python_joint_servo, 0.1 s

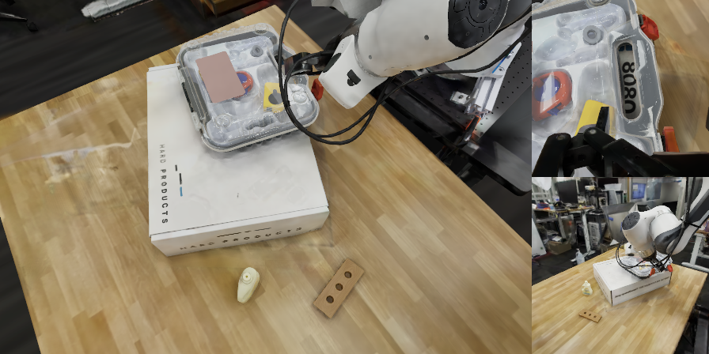R joints -17 6 14 -139 -53 126 -24, 440 -146 194, -10 -62 -78, -87 43 -23, 85. Camera 807 147 650, -30 -35 -89, -76 65 0
arm.servo_j([-0.292, 0.112, 0.251, -2.433, -0.922, 2.194, -0.413])
arm.gripper.move(0.085)

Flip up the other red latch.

arm.servo_j([-0.276, 0.068, 0.243, -2.475, -0.978, 2.103, -0.011])
